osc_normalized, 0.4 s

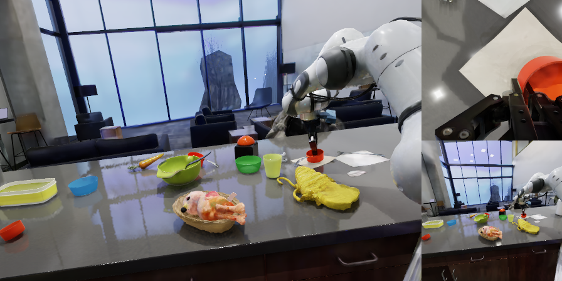R 508 -565 37, -7 -13 -99, -38 92 -10, 4. Camera 27 492 425, 73 -64 -25, -67 -73 -11

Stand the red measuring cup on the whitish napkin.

[0.000, -0.001, 0.004, -0.004, 0.001, 0.010, 1.00]
